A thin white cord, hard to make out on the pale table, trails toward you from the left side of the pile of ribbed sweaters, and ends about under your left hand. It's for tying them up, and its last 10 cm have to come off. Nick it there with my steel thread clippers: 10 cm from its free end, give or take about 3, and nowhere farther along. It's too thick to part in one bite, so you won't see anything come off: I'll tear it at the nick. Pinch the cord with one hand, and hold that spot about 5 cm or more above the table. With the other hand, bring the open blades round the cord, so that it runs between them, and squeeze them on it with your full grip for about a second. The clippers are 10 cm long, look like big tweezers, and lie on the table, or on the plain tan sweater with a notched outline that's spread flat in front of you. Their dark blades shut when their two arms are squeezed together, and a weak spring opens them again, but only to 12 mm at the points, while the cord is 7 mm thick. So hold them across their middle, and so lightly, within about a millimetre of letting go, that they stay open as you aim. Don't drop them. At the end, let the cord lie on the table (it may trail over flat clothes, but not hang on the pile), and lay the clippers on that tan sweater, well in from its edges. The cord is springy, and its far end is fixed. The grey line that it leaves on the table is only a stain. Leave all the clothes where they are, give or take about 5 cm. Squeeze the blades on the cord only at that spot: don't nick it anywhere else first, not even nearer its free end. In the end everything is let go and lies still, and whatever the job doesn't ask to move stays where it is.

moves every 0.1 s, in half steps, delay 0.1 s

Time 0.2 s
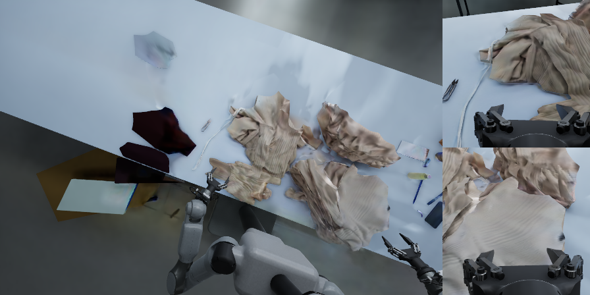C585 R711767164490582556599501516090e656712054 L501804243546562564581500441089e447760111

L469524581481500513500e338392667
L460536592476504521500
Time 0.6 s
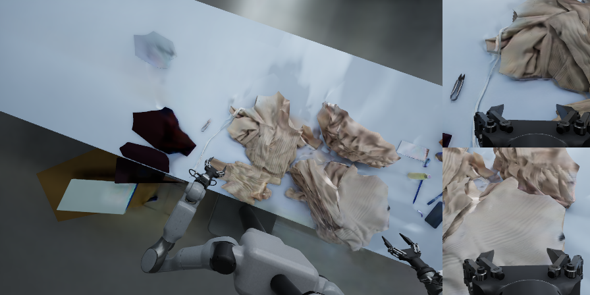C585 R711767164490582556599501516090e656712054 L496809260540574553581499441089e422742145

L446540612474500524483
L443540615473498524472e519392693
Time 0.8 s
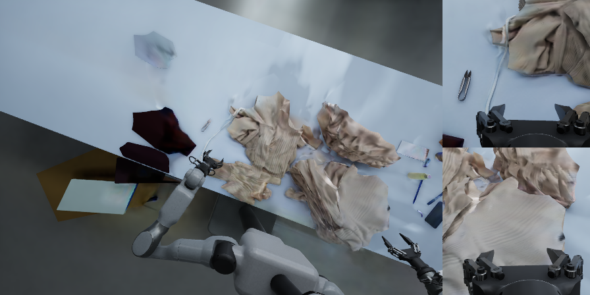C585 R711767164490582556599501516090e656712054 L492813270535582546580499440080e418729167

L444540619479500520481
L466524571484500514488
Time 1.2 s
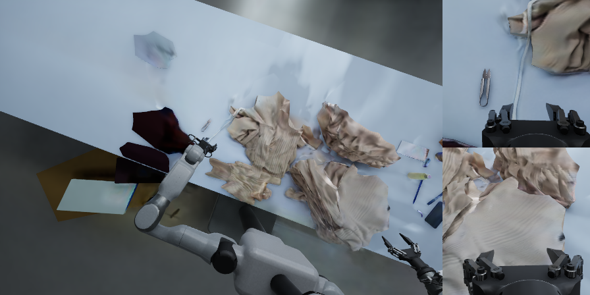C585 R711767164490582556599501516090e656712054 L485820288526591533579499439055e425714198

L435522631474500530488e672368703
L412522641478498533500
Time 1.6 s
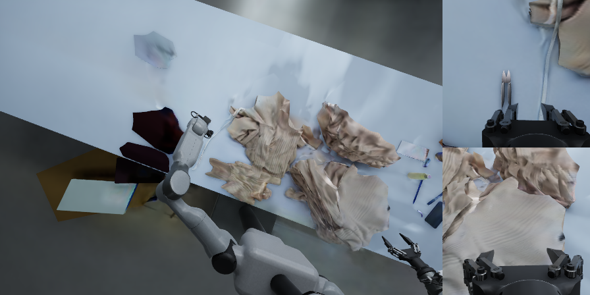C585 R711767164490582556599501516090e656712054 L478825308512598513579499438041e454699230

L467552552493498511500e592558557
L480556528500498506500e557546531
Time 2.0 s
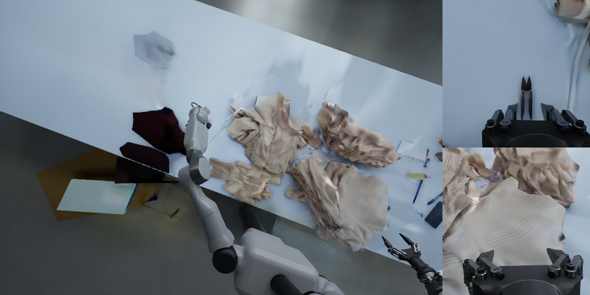C585 R711767164490582556599501516090e656712054 L473836317506599508580500439041e470709241

L499512503
L503502503
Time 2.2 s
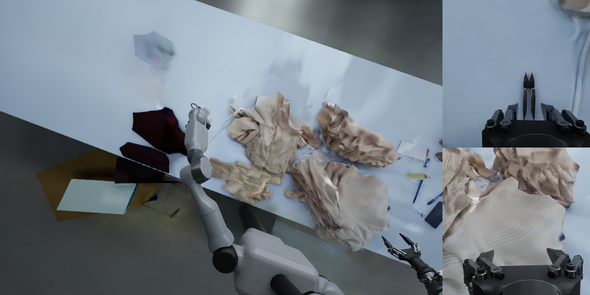C585 R711767164490582556599501516090e656712054 L472839317505600508580501440041e471711241

L503498503
L503498503
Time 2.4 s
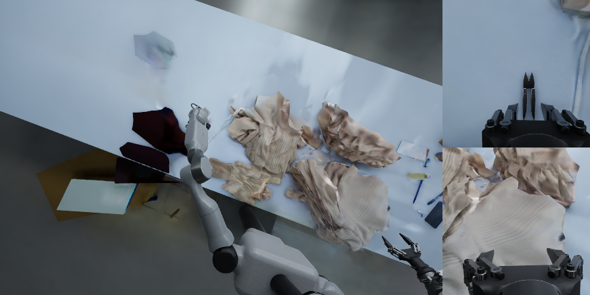C585 R711767164490582556599501516090e656712054 L472839317505600508580501440041e471711242

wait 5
L498504501
L498510501
L497512499
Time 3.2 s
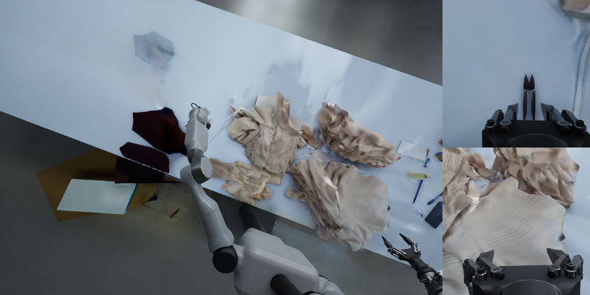C585 R711767164490582556599501516090e656712054 L472839317505599509580501440041e471712242

L499512498
L500512500500502500500e520502508
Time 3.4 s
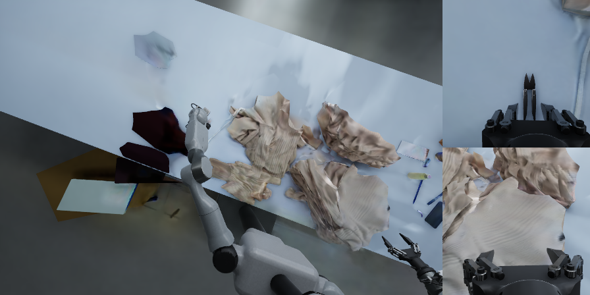C585 R711767164490582556599501516090e656712054 L472840317505600508580501440041e472712242

L499512498e522502507
L490512497
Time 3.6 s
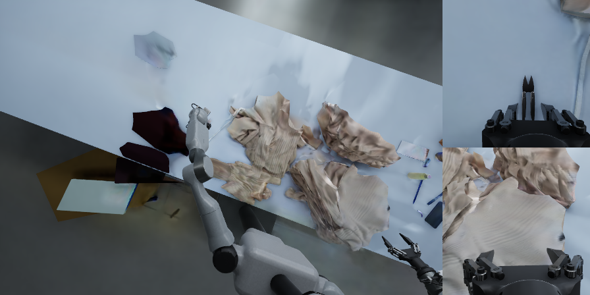C585 R711767164490582556599501516090e656712054 L473841318506599509579500439041e473713242

L490512495
L497512497
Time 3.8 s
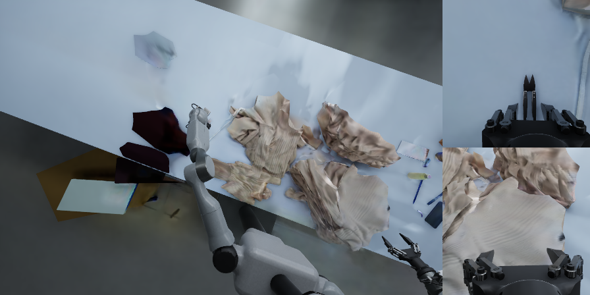C585 R711767164490582556599501516090e656712054 L472842318506599509579501439041e475713243

L497510499
L497510499
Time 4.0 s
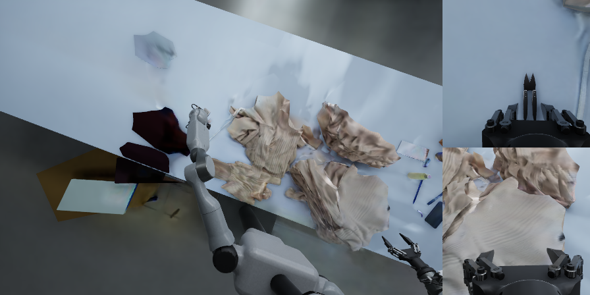C585 R711767164490582556599501516090e656712054 L472843317505599509579501439041e475714243

L499510498e519504506
L501512497e522504507
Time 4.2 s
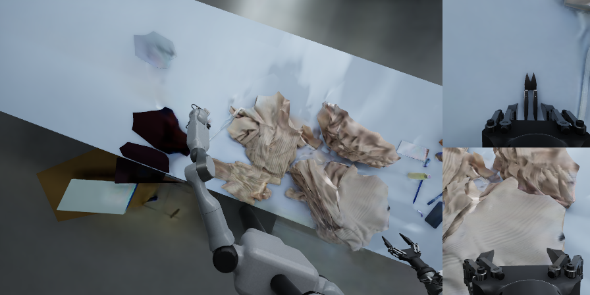C585 R711767164490582556599501516090e656712054 L472844318506599509580501439041e476715243

L492512496
L490512497
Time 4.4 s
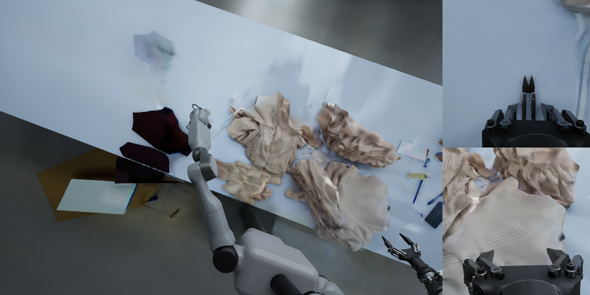C585 R711767164490582556599501516090e656712054 L473845318506599509579501439041e478715244

L495510498
L500500500
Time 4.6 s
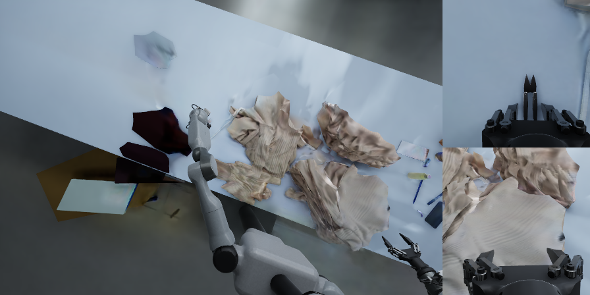C585 R711767164490582556599501516090e656712054 L472845318506599509579501439041e478716244

L500500500
hold
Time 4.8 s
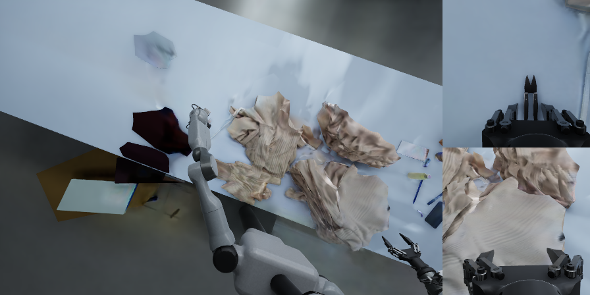C585 R711767164490582556599501516090e656712054 L473845318506599509579501439041e478716244

L496502499
L497502497500500500471
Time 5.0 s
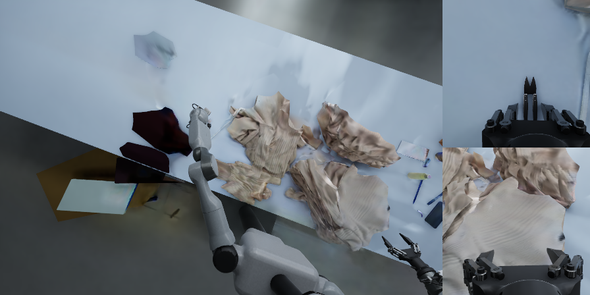C585 R711767164490582556599501516090e656712054 L473845318506599509579501439041e478716244

L497500497500500500471
L497500497500500500480
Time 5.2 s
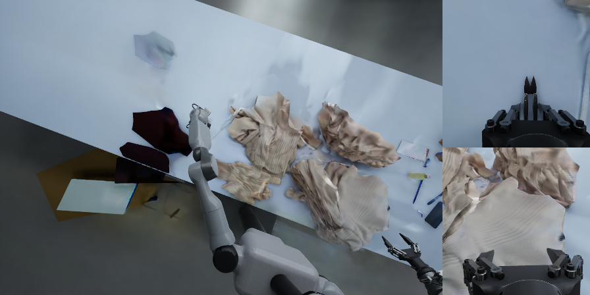C585 R711767164490582556599501516090e656712054 L473845318506599509579501439025e478716244

L497500499500500500495
L497500499500500500495
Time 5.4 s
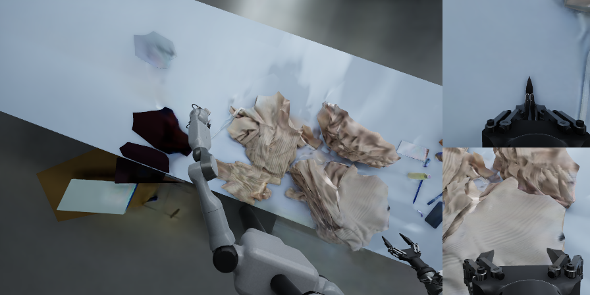C585 R711767164490582556599501516090e656712054 L473845318506599509579501439018e478716244

L497500499500500500495
L498500501500500500505
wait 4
R483504512500496500500 L500480500
R467508522503492501500 L500460500
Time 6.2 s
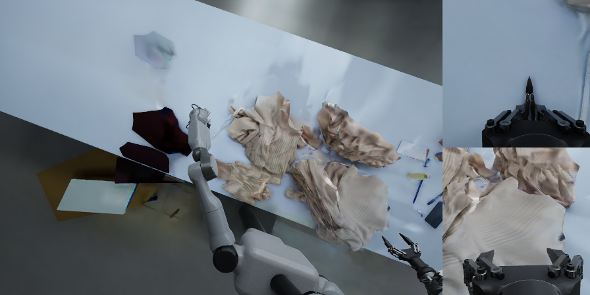C585 R710767164490582556599501516090e656712054 L472845318506599509579501439018e478715244

R442514539503484503500e504476505 L505440490502496499500
R429520550505480502500e507470508 L507432478500492500500
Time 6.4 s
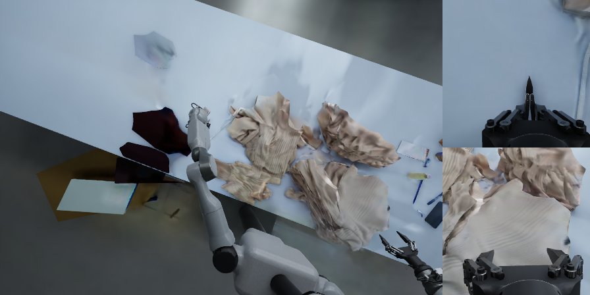C585 R707767167488581557598501520090e656711054 L472840318506599509580501439018e476711243

R410530557503476501500 L524448436497476499500e470402474
R400532565503474503500 L539470404499460498500e462400463
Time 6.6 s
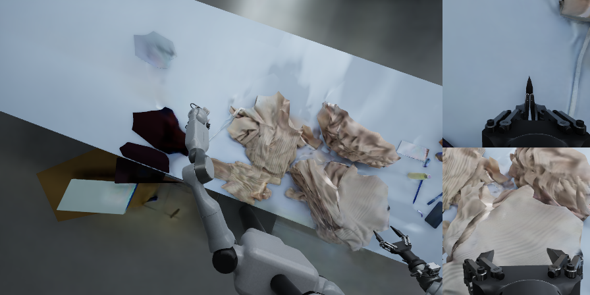C585 R699769172484580558596501526090e657709055 L473833316505599511583502444018e473702241

R392528572504472505500 L546484372497456497500
R392526574506472504500e535492532 L546488365494456496500
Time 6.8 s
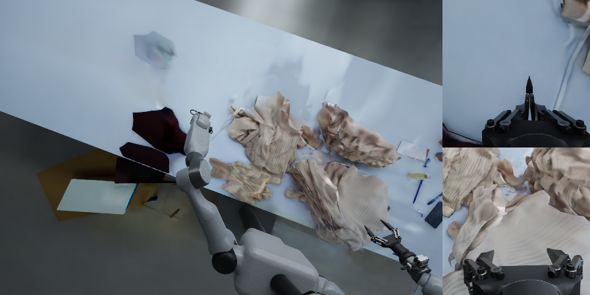C585 R690772179478579557594501535090e660709057 L475830307503599512591503458018e469692238

R392526574505472502500e538490537 L554486369494456496500
R394532567503472503500 L554488375497456497500e484442465
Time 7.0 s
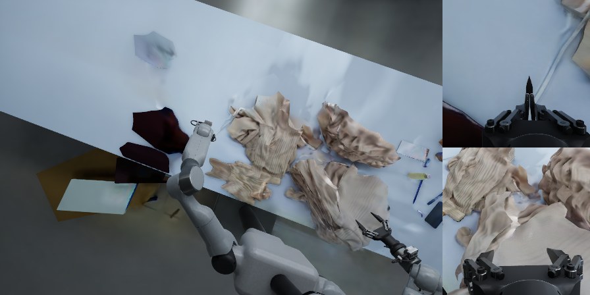C585 R680774186472577557590501543090e663709060 L479828295501599512597502475018e464686233

R391530570506472504484 L559492378497456497500e488454470
R391530570504472505484 L555494379496458501500
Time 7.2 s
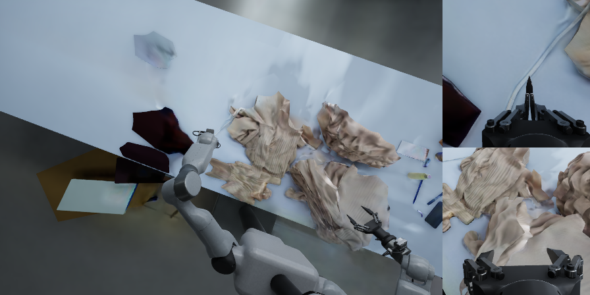C585 R670777193466576555586501551088e667709064 L484827284500599512600501492018e462681229

R390530568504472505473 L567500383497462499500
R391528570506472504481 L573502388497466499500e408556460
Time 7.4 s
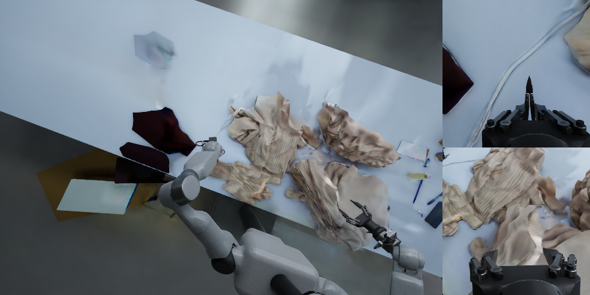C585 R660780200460575553581501559074e672711070 L490827273498599512600501508018e459679226

R388532560505470502473 L579508392497468497500e366622449
R386532555505470502481 L594510399497466492500
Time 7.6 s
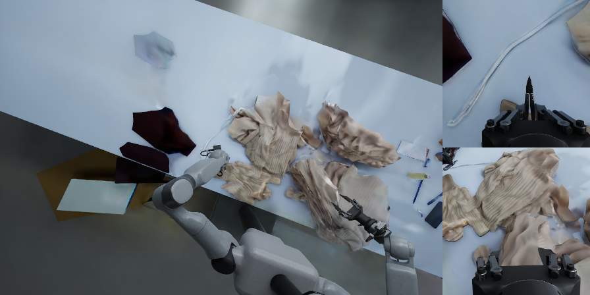C585 R650783207455573551575500566059e677713077 L495828262494599511598503521018e451685223

R383536547503478503488 L598508404498468494500
R382540539501484504500 L597510402499468496500e480612503
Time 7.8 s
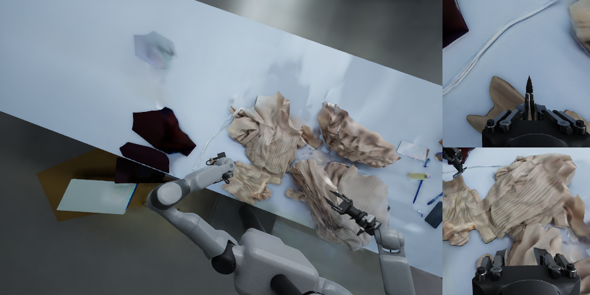C585 R639786213450572549569499572046e682714085 L503829253494599511594502533018e442699220

R380544525499492503500 L592512400497468497500e503604514
R380546521497500499500 L592512400496468495500
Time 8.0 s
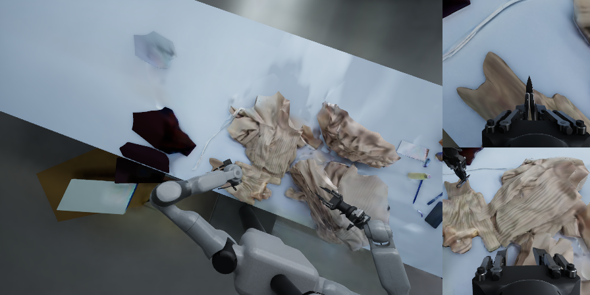C585 R629790217449571548567498574044e685716092 L512830244493599510589502545018e441709221

R372546509 L580518415499470496500
R369546501496498501500 L569526423497476499500
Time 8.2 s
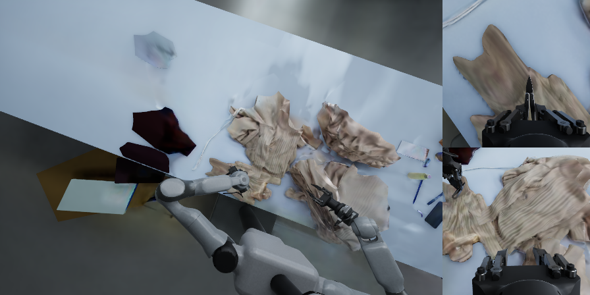C585 R618794220450572548568498573044e687718099 L521831235493599510583500556018e443718224

R378548496496500501500 L539540453497488499500
R384544496 L517550477
